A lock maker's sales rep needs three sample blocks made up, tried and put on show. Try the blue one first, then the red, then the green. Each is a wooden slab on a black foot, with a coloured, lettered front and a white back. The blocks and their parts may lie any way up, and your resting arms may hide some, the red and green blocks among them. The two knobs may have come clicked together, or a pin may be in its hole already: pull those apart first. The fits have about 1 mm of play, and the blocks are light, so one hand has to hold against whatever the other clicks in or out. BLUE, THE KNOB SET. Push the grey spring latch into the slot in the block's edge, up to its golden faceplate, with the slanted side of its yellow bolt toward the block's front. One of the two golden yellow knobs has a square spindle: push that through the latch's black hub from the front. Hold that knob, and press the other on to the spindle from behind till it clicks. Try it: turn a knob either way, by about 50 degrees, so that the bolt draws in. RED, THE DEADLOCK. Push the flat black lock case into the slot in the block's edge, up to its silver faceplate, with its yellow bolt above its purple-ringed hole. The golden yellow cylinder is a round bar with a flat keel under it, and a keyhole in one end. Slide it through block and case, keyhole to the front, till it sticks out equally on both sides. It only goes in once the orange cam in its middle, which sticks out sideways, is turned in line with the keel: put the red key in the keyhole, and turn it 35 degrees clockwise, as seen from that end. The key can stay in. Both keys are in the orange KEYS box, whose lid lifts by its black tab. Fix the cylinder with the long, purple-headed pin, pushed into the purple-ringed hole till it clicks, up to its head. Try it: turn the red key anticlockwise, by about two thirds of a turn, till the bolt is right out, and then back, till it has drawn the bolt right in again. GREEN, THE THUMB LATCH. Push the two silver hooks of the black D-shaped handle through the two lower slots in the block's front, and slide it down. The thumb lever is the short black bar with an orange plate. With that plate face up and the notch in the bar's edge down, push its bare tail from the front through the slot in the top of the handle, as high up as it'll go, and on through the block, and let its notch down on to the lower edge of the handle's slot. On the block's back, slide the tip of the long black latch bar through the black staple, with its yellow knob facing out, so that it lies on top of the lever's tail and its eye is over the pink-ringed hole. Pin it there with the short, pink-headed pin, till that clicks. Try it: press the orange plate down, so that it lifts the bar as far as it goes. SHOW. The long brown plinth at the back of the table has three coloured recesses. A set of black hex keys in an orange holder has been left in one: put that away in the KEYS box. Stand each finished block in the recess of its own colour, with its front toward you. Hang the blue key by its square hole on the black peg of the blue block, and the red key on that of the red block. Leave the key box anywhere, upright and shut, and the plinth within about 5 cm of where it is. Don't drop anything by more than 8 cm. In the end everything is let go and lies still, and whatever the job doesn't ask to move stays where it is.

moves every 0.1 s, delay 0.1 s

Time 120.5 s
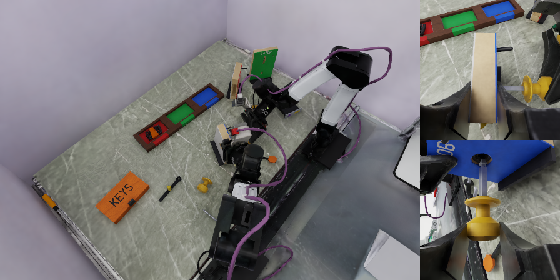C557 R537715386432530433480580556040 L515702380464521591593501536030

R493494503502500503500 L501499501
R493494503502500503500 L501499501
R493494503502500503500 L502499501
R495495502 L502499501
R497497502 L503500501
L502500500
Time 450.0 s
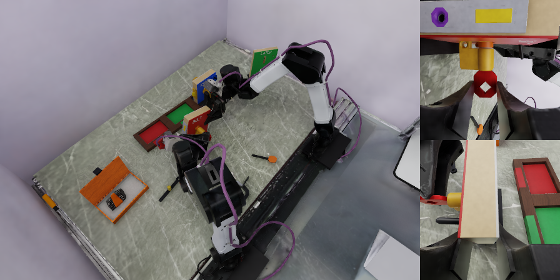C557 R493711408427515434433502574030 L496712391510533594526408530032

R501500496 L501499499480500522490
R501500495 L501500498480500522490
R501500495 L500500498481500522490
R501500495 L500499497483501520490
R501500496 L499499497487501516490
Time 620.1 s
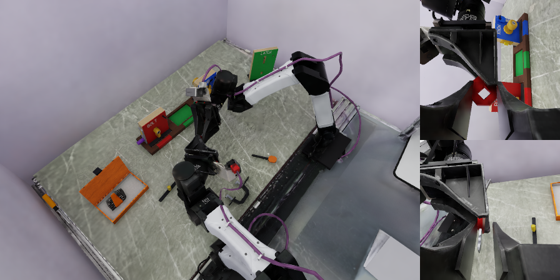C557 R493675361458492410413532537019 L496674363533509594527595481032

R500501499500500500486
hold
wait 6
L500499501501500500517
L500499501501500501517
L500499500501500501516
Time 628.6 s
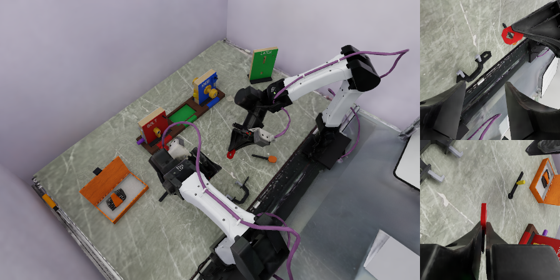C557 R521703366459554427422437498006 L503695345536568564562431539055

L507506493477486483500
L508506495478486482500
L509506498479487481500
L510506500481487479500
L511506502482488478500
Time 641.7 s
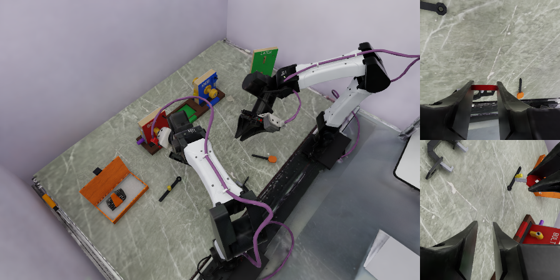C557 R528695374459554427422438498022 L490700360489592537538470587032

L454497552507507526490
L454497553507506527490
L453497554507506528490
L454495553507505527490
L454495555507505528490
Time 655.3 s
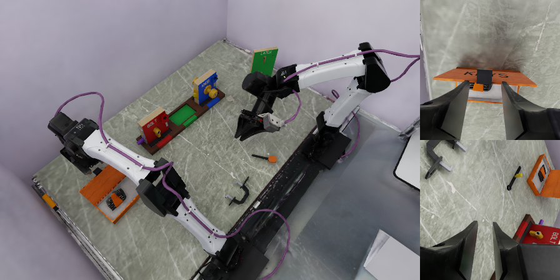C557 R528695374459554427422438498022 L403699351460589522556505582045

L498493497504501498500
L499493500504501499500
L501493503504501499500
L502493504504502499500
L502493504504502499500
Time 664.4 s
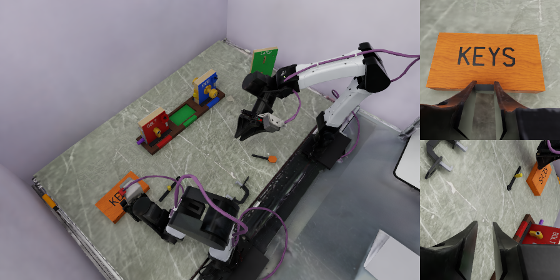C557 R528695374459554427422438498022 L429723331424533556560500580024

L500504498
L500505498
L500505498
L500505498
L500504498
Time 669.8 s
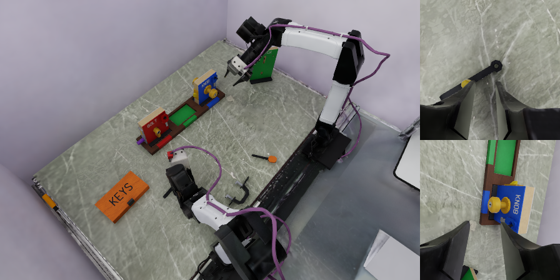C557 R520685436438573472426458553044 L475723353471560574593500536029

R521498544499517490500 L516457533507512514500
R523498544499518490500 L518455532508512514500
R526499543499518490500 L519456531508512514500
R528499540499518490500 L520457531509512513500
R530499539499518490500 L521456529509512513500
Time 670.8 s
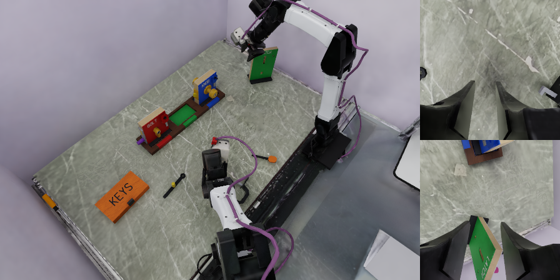C557 R537683469444583496449470581044 L506723357501573569599506492029

R534505530498516491500 L526457521512513510500
R534506529498515491500 L528458519512514510500
R530506523498513492500 L524459519513512509500
R530505522498513492500 L526459517513513509500
R530504521499513493500 L527459515513514508500
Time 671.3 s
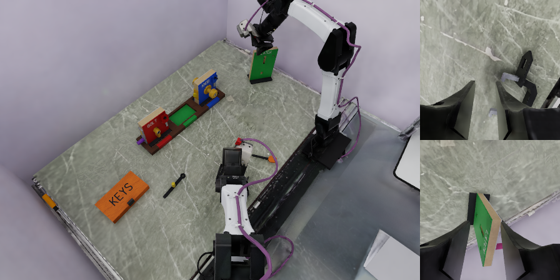C557 R548684480451587504462475589044 L521722353512578562595510469029

R526504517499511494500 L525459516514512507500
R528504517499511494500 L526460514514514507500
R527503517499511494500 L525462513514513506500
R524503515499510494500 L523463515514511505500
R520503512499508495500 L518470519515508504500
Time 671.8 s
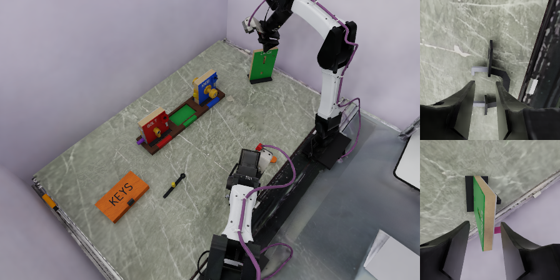C557 R557685486456590508472478593044 L533721347520582553585513448029

R515502507499506495500 L512476523517505502500
R512501505499505496500 L510480526517503501500
R510501505499504497500 L509482526517503501500
R510501504499504497500 L508482527517502500500
R508501503500503497500 L506483528517500500500
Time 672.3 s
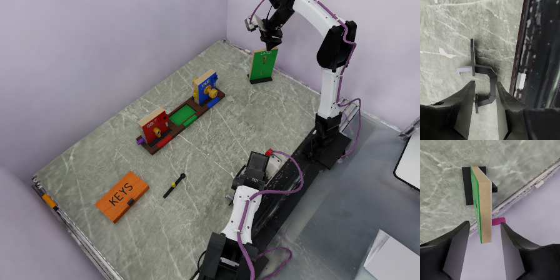C557 R561686489459591510476479595044 L537722344522584550579514441029

R507501502500503497500 L505484530517499499500
R505500502500502498500 L505485531518499499500
R505500502 L505485531518499498500
R504500502 L505484532518499498500
R504500501 L505480533518499498500
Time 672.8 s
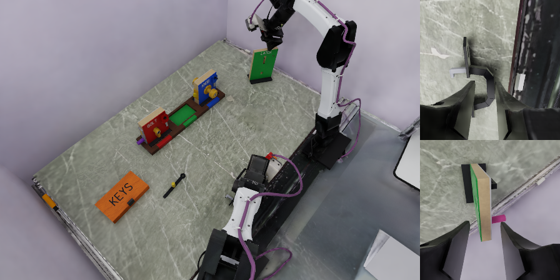C557 R562686489460591510478480595044 L537726342522585549578514440029

R502501501 L505478533518499498500
L505476533518498498500
L504476532518498499500
L504476531517498499500
L504476531517498499500
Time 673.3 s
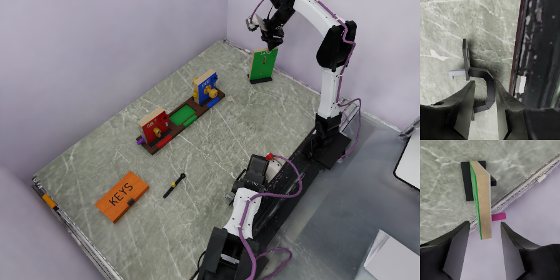C557 R562686490462592510478480596044 L537726343522584550578515440029

L505477529516499498500
L506478526514499497500
L506481522512500497500
L506484517509500497500
L505488513507500498500
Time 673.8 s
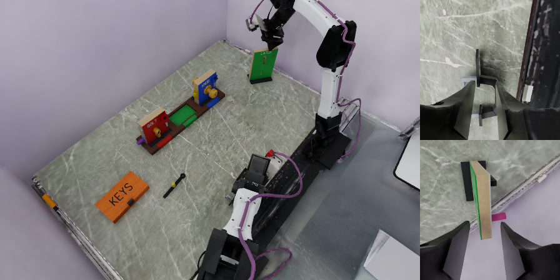C557 R562686490462592510478480596044 L537723348521579558579521442029

L504491508504500498500
L503494505
L502496502
L501498501
hold
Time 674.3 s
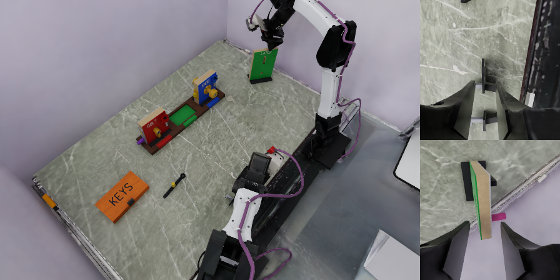C557 R562686490462592510478480596044 L538720351522575562579523444029

hold
L499501498
L499502498
L499502498
L499502498
L499502498
L499502498
L499502498
R499503500499500500492 L499505500499500500495
R499506500497500500492 L499507502499499500495
R497514501494499499494 L499514507500499500495
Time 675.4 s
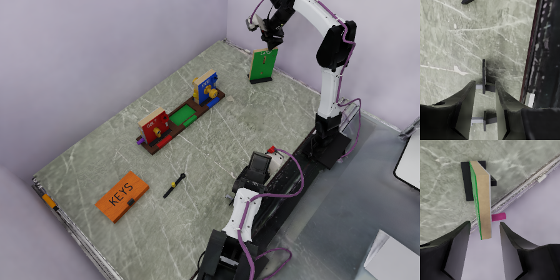C557 R562686490462592510478480596039 L538720351522575562579523444026

R495522501491499498500 L500522512500499499495
R495527499489498498500 L500524513
R496526496488498499500 L500523510
R497520494489498500500 L501518507
R498511494492498500500 L501513505
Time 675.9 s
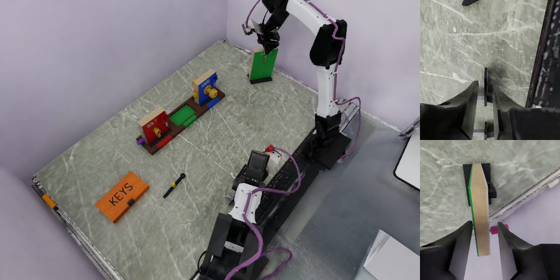C557 R561695491464593502478490597036 L538725355521575562580523445020

R498508494494498501500 L500512502
R497508494494498500500 L499513500
R497509495494498500500 L499514498
R497510495494498500500 L499515497
R498510494494498500500 L499515496
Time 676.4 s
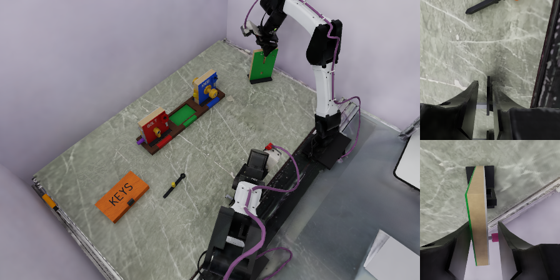C557 R560698492465594497478495597036 L539726358522574564581523446020

R498508493494498501500 L499514496
R498506494495498501500 L498514495
R498505495496498501500 L498513494
R499504495497498501500 L498513494
R499502495497498501500 L498512494
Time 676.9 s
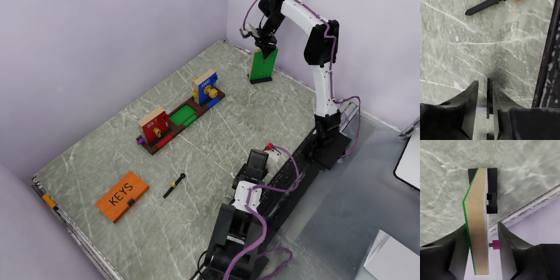C557 R560700491465594493478499597036 L539726358522573564581523446020

R500501495497498501500 L498512494
R500501495498498501500 L498511494
R500502495498498501500 L499506496
R500502495
R500502496
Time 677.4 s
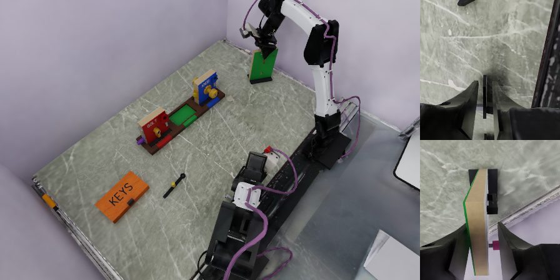C557 R559700491465593492477499597036 L538730357522575562580522444020

R501502496
R501502497
R501502497
R501501498
hold
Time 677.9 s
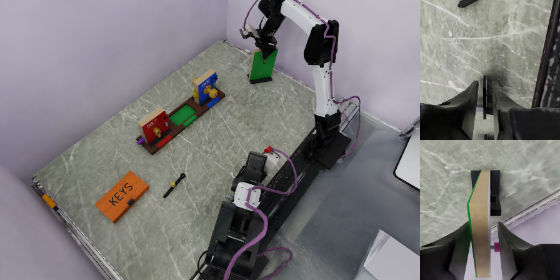C557 R559701490465593490476501597036 L538729357523575562580522444020

hold
R500498501
R500498501
R500498501
R500498501
R500498501
R500498501
R500498501
R499497501
R499496501
R499497501
R499496501
R499496501
R499496501
R499497501
R499497501
R499498501
hold
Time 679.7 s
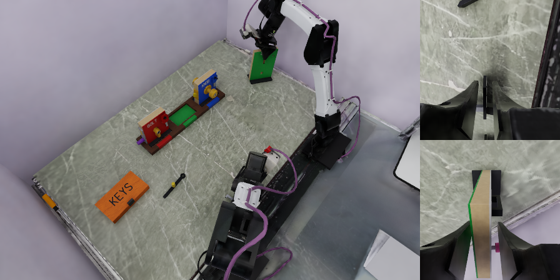C557 R560701490465593490476501597036 L538729357523575562580522444020

hold
hold
hold
R500501499500500499464 L500500500501500500480
R500501500500500499464 L500500500501500500480
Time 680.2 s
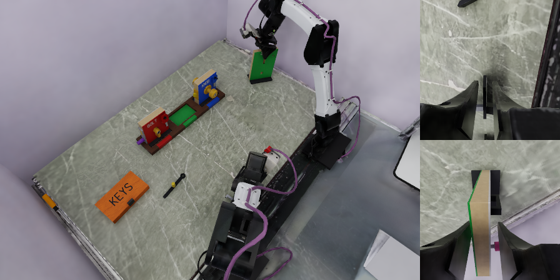C557 R559700490464593491476500597030 L538729357523575562580522444016

R501501500500500499478 L500500501501500500489
R501501501500500499482
R501501501500500499481 L501500502
R501501501500500499481 L501500502
L501500502
L501500502
hold
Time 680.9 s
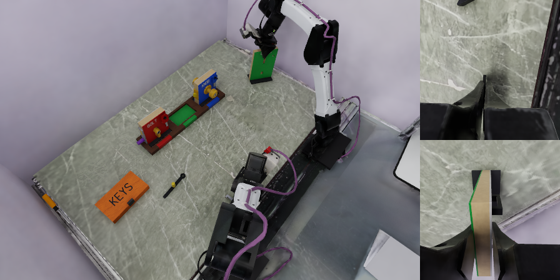C557 R560700490465593490476501597020 L538729356523575563580522444004

hold
hold
hold
hold
hold
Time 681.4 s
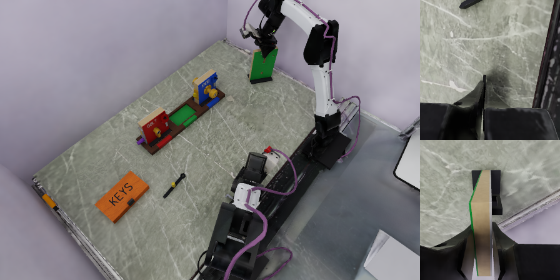C557 R560700490465593490476501597020 L538729357523574563580523445004

R500498499501500500490 L499496499
R499496497502499500490 L500491499
R500488490505499501490 L500481499
R501480483508500502490 L500471499
R499472472510499503490 L500470502
R495464464511498504490 L501474505
R490461467511498506490 L501486502
R483460468509497507490 L500492500
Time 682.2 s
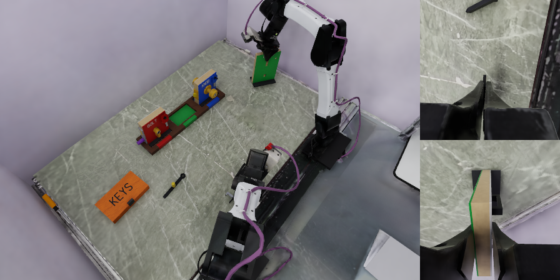C557 R561697482467594493474498597020 L538724357522574563580523445004

R480465467506496507490 L501490502
R479472464502496506490 L501489503
R481476457499495505490 L502489504
R484475453498495505490 L502491504
R486474451497495505490 L501494503
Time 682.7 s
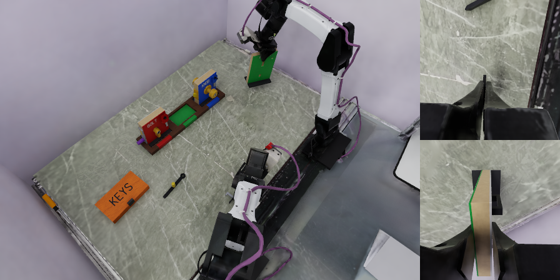C557 R554688470465593495469493595020 L538723356522575562580523444004

R486475448496494505490 L500498501
R485478446496493505490
R485482449495493504490
R483490450495491504490
R481498451496490504490
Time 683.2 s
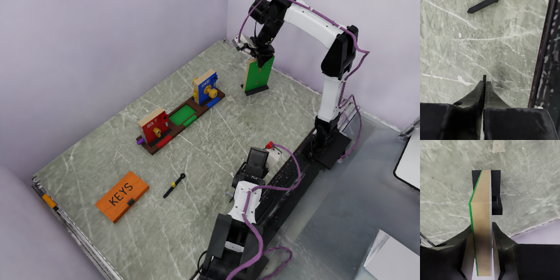C557 R548683454466593489460496592020 L538722357522575563580523444004

R480502454497489504490
R479505455498488504490
R476506459499488506490
R476508461500488506490
R479509462500489506490
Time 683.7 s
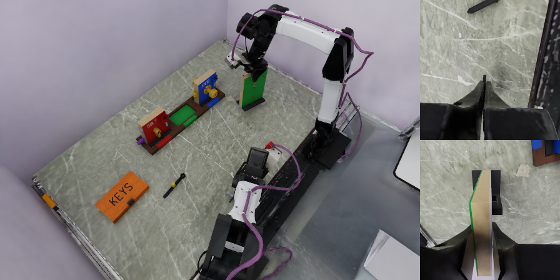C557 R541689439473594480446503584020 L538722357522575563580523444004

R481508465500490506490
R485507470500492506490
R488503477500494507490
R491502483501496507490
R493501487501497507490
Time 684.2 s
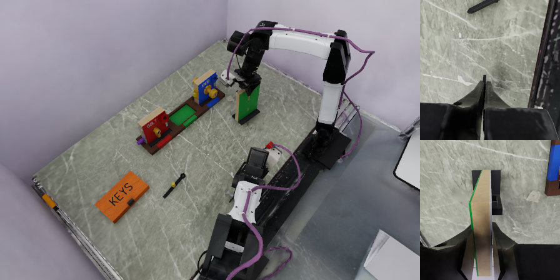C557 R536696427477594476436505577020 L538722357522575563580523444004

R494501488501497507490
R495499490500498507490
R495499492500498507490
R496498494500499507490
R496498494500499507490
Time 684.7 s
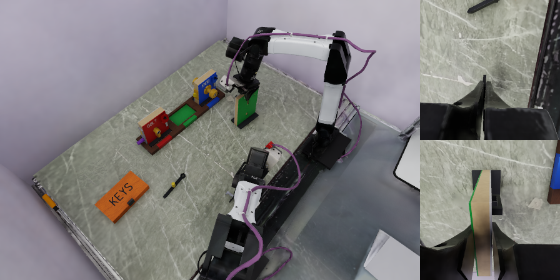C557 R536700425477594475434504575020 L538722357522575563580523444004

R495500494500499506490
R495502495500499506490
R495502495500499505490
R494503495500499505490
R494503495500499505490
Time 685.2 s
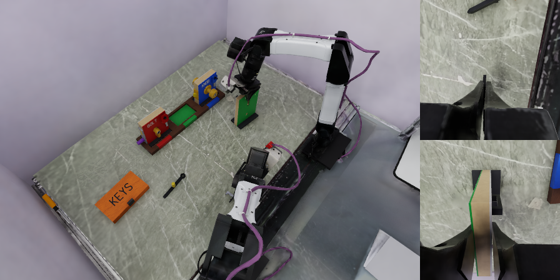C557 R536700425476594476434503575020 L538722357522575563580523444004

R494503495500499505490
R494503495500499505490
R494502495500498505490
R493502496499498504490
R493502497499498503490
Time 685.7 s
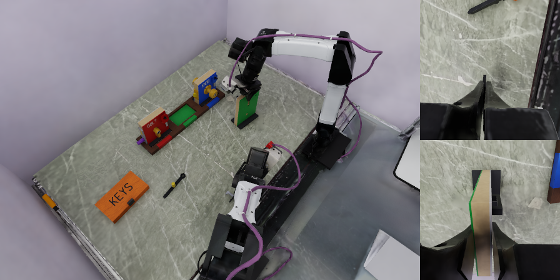C557 R536700425475594477435501576020 L538722357522574563580523444004

R493502497499499503490
R495502497
R495502498
R495502498
R495502498
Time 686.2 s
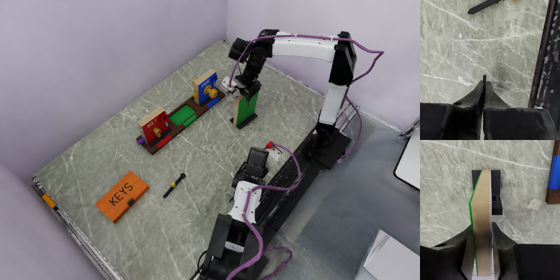C557 R536700425474594477434500575020 L538722357522574563580523444004

R495502498
R495502498
R495501498
R495501498
R495502498
R495502498
R497501500499500501490
R500501502500500500490
R500501502
R500501502500500500517
R500501502500501500517
R500501502500501500516
R505500500
R508500499498500496500
R508500499498500496500
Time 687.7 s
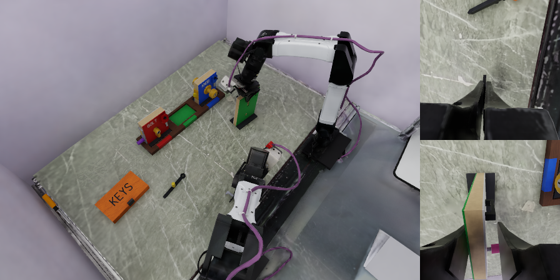C557 R534700425470593478434497575036 L538722357522574563580523444004

R508500499498500496500
R506499499
R503499500
hold
R498498502
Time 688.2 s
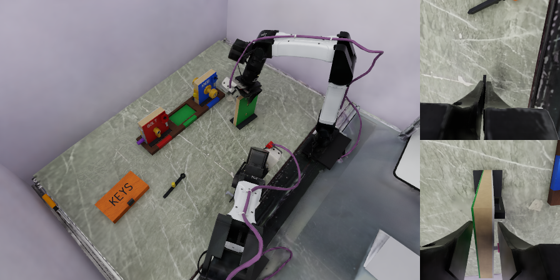C557 R536701424475594476434501575036 L538722357522574563580523445004

R498498502
R498498501
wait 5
L500497504501498498497
L501495509501496496497
L503487521504492491497
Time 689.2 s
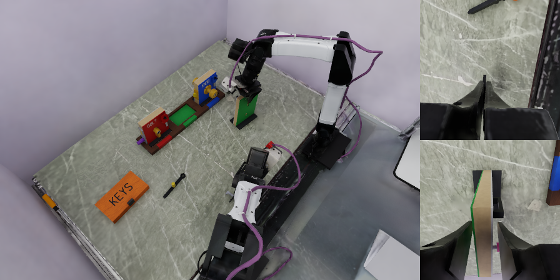C557 R536700424474594476434501575036 L538722357522574563580523445004

L505480532506489486497
L505477540507486483497
L506477542506486480497
L506483532505490483497
R500497501 L506482533505490483497
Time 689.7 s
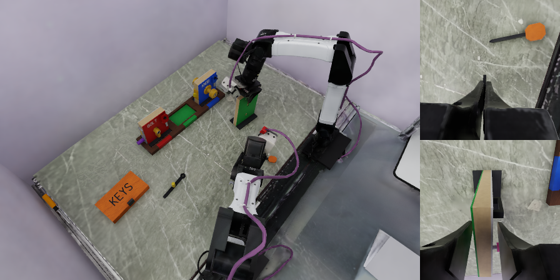C557 R536700424474594476434501575036 L538714369522565572590515459004

R500494501 L505480534506490482497
R500494501 L505483531505492484497
R502483501 L502478535506491482497
R505473501 L501475538507490480497
R501463498499503500500 L496475544508489477497
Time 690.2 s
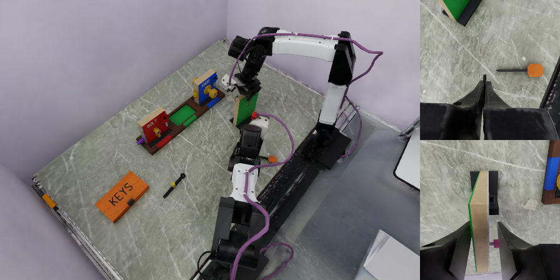C557 R535696425472593477434498575036 L538706381523556580596502472004

R498461495498505499500 L492477547509488476497
R501477493497505497500 L495487533506492481497
R494483488496509497500 L490493530506493481497
R488487484494512498500 L486496531506493479497
R488490485495511498500 L487497527505495483497
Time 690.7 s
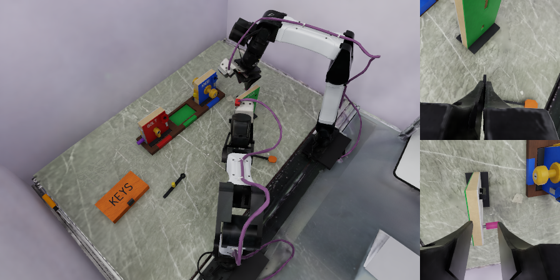C557 R531683426466592480438495578036 L533701394521544587597482486004

R482485483494513501500 L483498527506494482497
R480483481493515502500 L484496525507495482497
R479482481493515502500 L484495525508496483497
R477485478491517502500 L475498525507495482497
R478491477489519500500 L472498525508494480497
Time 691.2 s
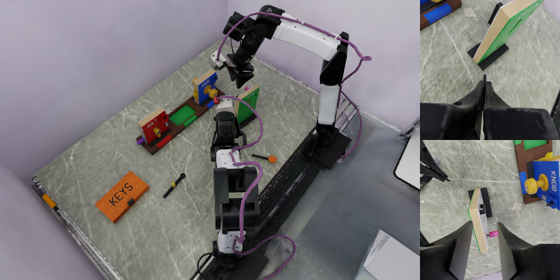C557 R522675421458589480449495586036 L523702403518536592593465496004

R482496481490517499500 L477496522508496483497
R484506483489517496500 L474497520509496482497
R486513486488518495500 L472497518510497482497
R487515488489516495500 L473496516510497483497
R485517488489516495500 L467498513510497483497
